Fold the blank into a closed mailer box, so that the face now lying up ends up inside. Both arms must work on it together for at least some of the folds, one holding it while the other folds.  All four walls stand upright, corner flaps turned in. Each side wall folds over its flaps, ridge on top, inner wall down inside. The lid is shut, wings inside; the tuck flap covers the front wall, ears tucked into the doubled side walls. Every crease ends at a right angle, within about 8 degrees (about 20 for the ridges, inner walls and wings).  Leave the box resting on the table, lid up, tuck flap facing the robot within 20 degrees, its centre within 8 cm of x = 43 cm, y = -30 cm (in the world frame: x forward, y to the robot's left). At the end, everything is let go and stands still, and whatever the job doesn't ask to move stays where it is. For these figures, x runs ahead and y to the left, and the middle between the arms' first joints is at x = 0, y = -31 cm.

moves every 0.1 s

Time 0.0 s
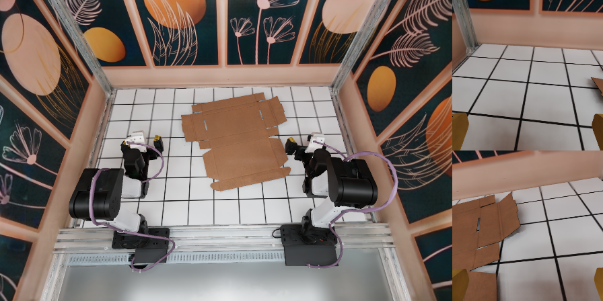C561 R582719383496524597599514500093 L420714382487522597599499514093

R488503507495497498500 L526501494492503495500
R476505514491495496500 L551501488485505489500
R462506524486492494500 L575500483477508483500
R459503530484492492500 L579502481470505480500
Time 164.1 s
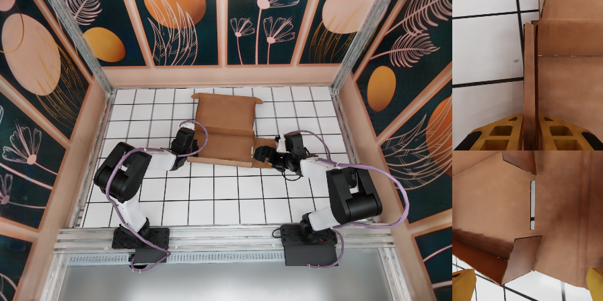C561 R538732365442571540576564496082 L464735389507568573600500490008

R473496510500507499500
R478497516502508499500
R476495519503508499500
R473492521504508499500
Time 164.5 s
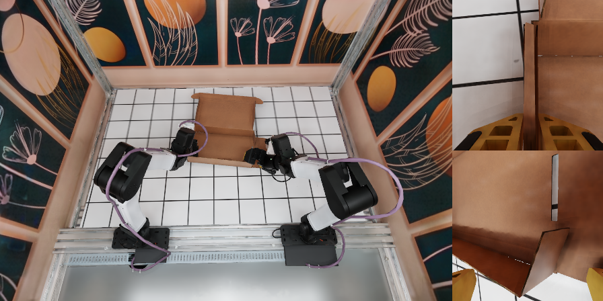C561 R530734364443573538577563494082 L464735389507568573600500490008

R476488522505507500500
R482488521505507500500
R491489518505507500500
R495490516504507499500
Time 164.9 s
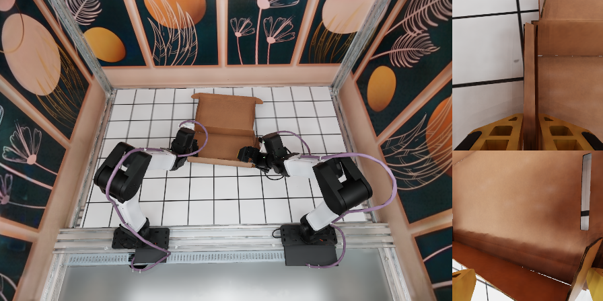C561 R524734366443573539577564493082 L464735389507568573600500490008

R508486513504506499500
R519482512504505499500
R533482513502503499500
R542484512499501497500
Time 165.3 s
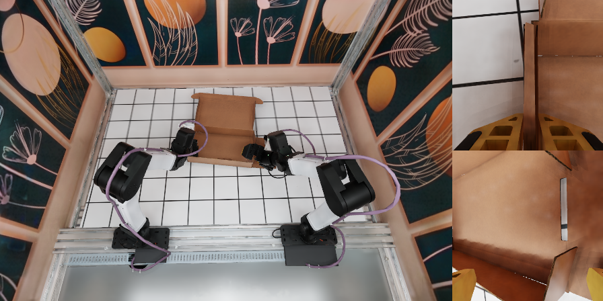C561 R531733369446573543577563490082 L464735389507568573600500490008

R531488506498498498500
R527491503496494497500
R529491503495491497500
R526491503496492497500
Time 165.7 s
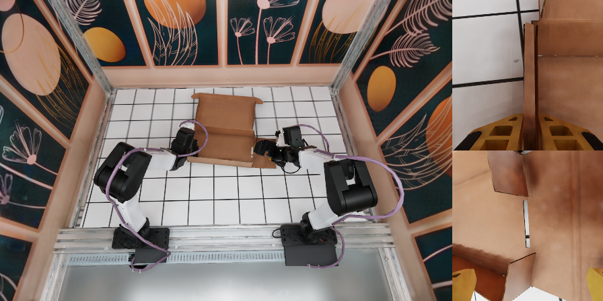C561 R543731373447575540578561489082 L464735389507568573600500490008

R528496504493491496468
R524503499488489494468
R523507500484488492483
R523508499484489491500
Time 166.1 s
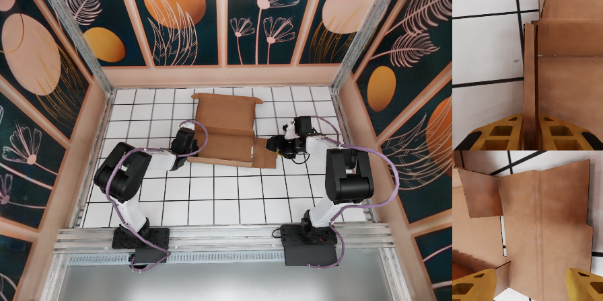C561 R552732377449581530582556490050 L464735389507568573600500490008

R515507493486490493500
R510510488485490493500
R507510488484491493500
R507510491485492493500
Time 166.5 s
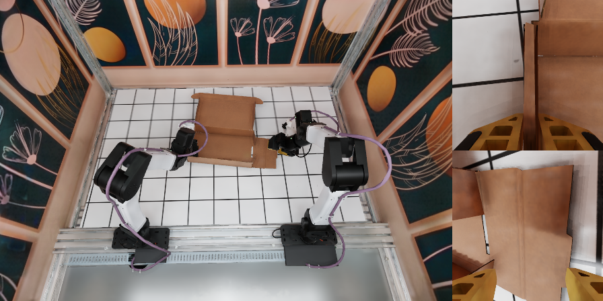C561 R554735378450585517586551493050 L464735389507568573600500490008

R507509491487494494500
R507509489488495495500
R506508490489497496500
R506508491491498496500
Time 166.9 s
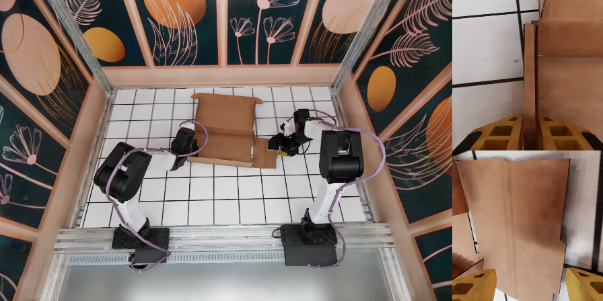C561 R555738378451587508587550494050 L464735389507568573600500490008

R505508492493499496500
R505505493494499496500
R505502494495500496500
R505501494495500497500
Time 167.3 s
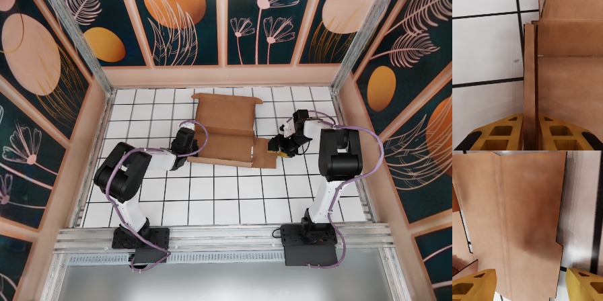C561 R555739377451587507587549494050 L464735389507568573600500490008

R505500495495500497500
R505500495495500497500
R505500494495501497500
R504500494496501497500
R503500494496501497500
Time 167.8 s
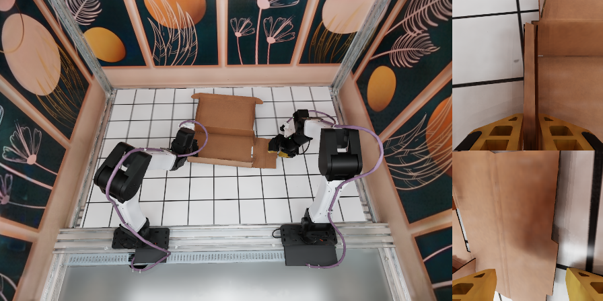C561 R556740377452588505587548493050 L464735389507568573600500490008

R502500496497501498500
R501500498
hold
hold
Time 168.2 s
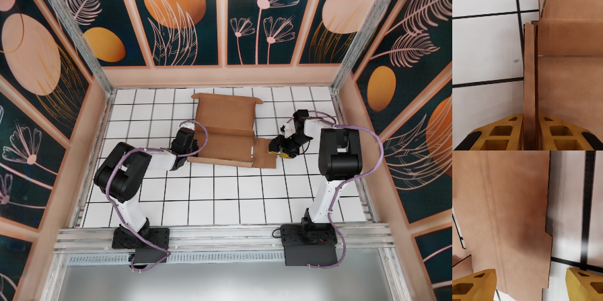C561 R556740375454589503588546491050 L464735389507568573600500490008

hold
hold
hold
hold
R497500500
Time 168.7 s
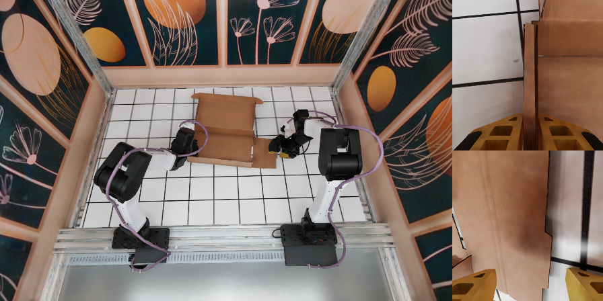C561 R556740376454589503588546491050 L464735389507568573600500490008

R494499500
R492500500
R490499501
R489497501502499502500
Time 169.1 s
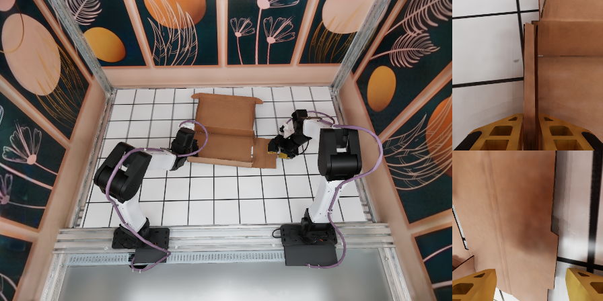C561 R555740375454589502588546490050 L464735389507568573600500490008

R491495502502499504500
R492491503509503507500
R492488503516507511500
R491486502521510513494
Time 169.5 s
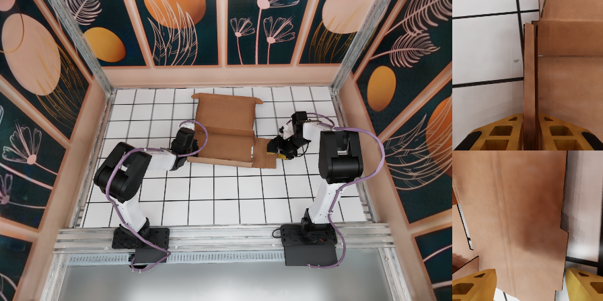C561 R554740374451587508586549489049 L464735389507568573600500490008

R490484504523512515494
R491484511525513513488
R491484516527514512491
R489484514525511509481
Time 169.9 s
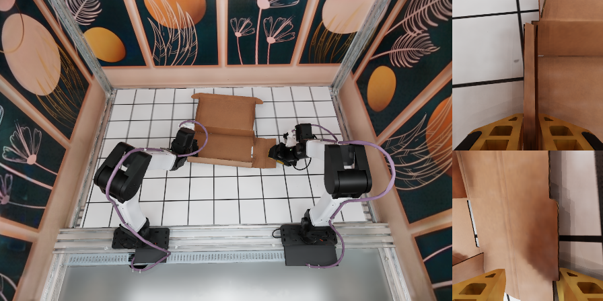C561 R553740371447580528580558485033 L464735389507568573600501490008

R489483513522509506486
R488483511519506504493
R489482510518505502500
R492484508517506501500
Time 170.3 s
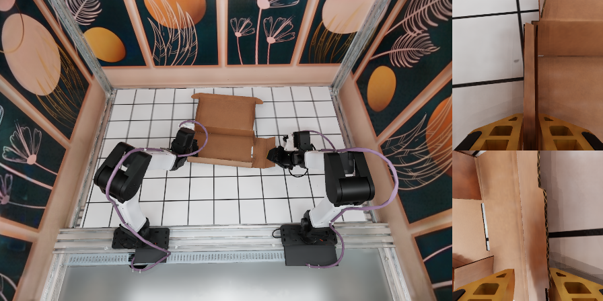C561 R550739370447575539577562486023 L464735389507568573600501490008

R494486506516506500500
R496487507513504500500
R499486510512503501500
R500485512511502501500
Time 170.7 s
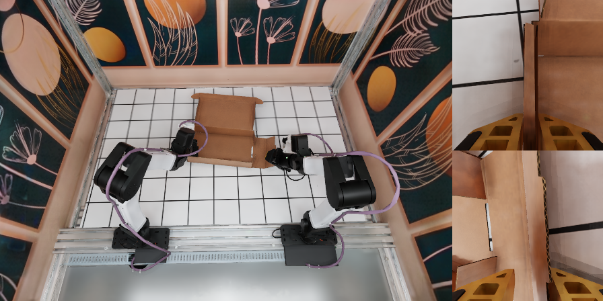C561 R549739370448573545577562486023 L464735389507568573600501490008

R500486509510501500500
R500488507509501500500
R500488506509500500500
R499489506508500500500
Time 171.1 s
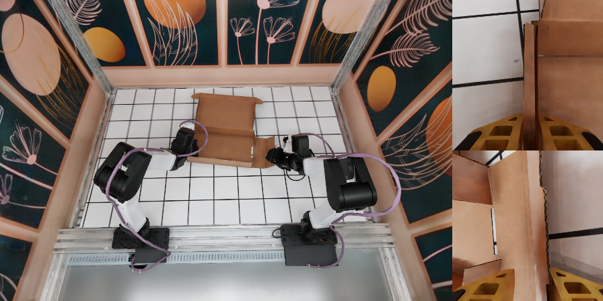C561 R549738371449571548577563488023 L464735389507568573600501490008

R499492505506500500500
R499496504504500500500
R499499501
hold
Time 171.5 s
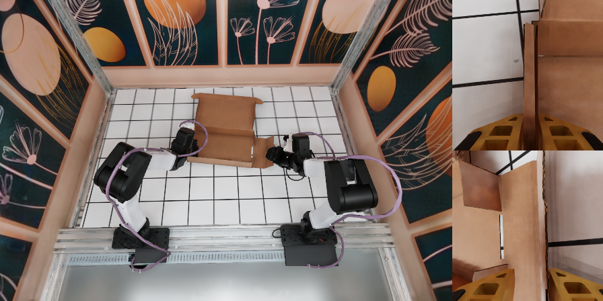C561 R549736372449569552577564491023 L464735389507568573600501490008

hold
hold
hold
R502502499499500500487
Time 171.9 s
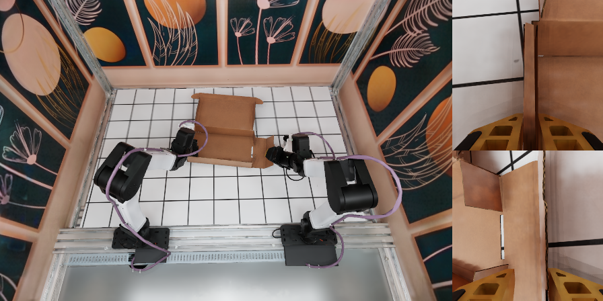C561 R549736373449569552577564491020 L464735389507568573600501490008

R504504499499500500487
R506506498499499500483
R507507498499499500490
R502506498
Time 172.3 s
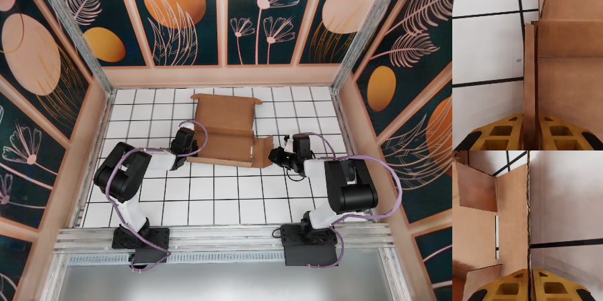C561 R550736372450569552577563492001 L464735389506568573600501491008

R501505498
R499500498497499494500
R498495498496499486500
R497490499496500479500
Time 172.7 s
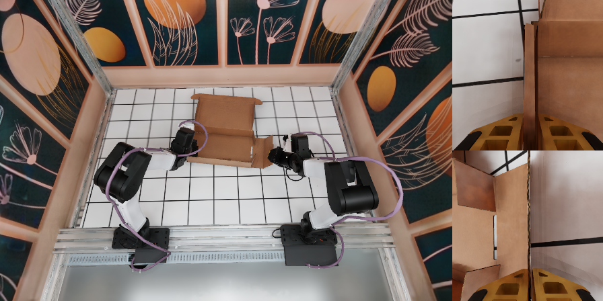C561 R549736372454572552581557491001 L464735389506568573600501490008

R495486500495500475500
R496487500495500474500
R498489499494501472500
R498490499494501472500
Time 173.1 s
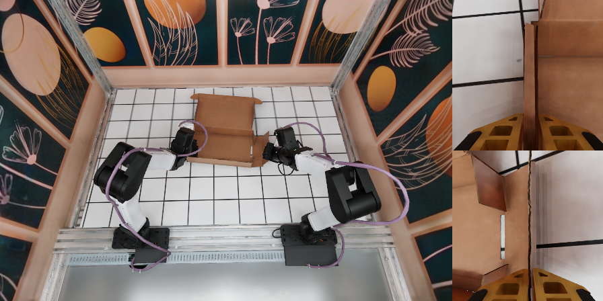C561 R545730373472582550593537492001 L464735390506568573600501491008

R498490498494502471500
R498494498494502470500
R500499497493502468500
R502500496493502467500
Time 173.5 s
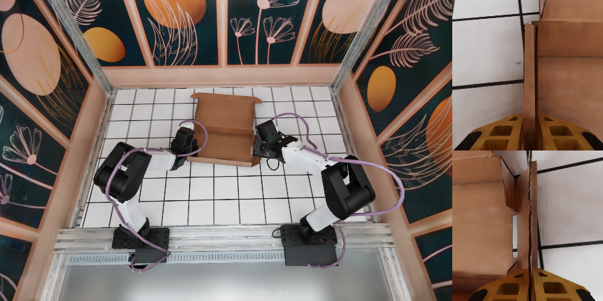C561 R539725374492587549599514492001 L464735390506568573600500491008

R502500496493502467500
R502500496493502467500
R503500496493502466500
R504501495493503466500
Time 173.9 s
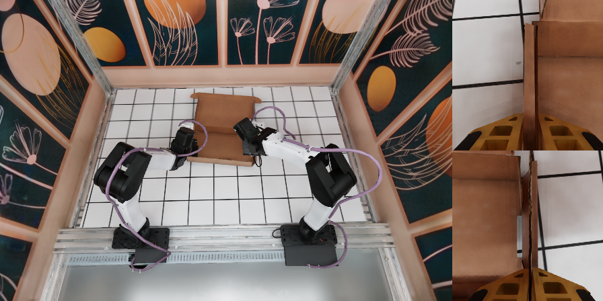C561 R534724375511587548599492492001 L464735390506568573600500492008

R504501494493503465500
R506501494493503466500
R509500494494503468500
R513500494495503471500
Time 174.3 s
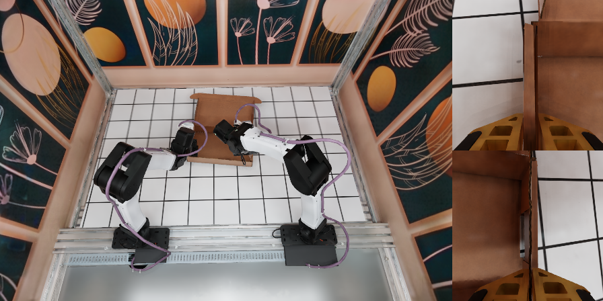C561 R528724376534583545594465493001 L464735390506568573600500492008

R515500494496503478500
R514500495496503480500
R511500496496503480500
R508500497496502478500
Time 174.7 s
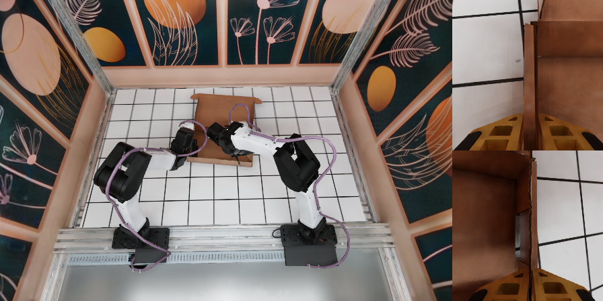C561 R527724375544578543588454493001 L464735390506568573600500491008

R507501497496502478500
R508500498497502482500
R510499498498502487500
R510499498499502490500
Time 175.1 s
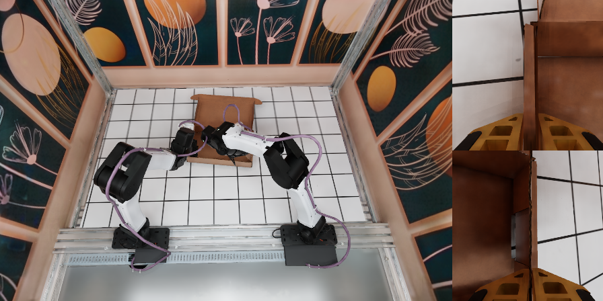C561 R527725375552574542583445494001 L464735389506569573600501491008

R510499498499502491500
R510499499499502491500
R510499499499502491500
R510500499499501492500
